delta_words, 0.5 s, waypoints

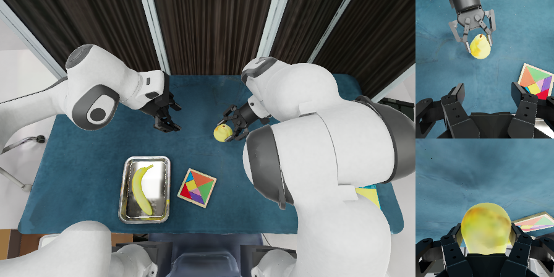R 63 797 381, -68 68 -27, 37 1 -93, 62. L -102 633 352, 51 86 3, 4 0 -100, 65. Camera 877, 0 92 40, 100 0 0

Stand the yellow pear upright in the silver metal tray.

R left 72 up 40 near 18 tipnear 1 close 39 L right 2 up 1 near 1 tipright 1 close 1
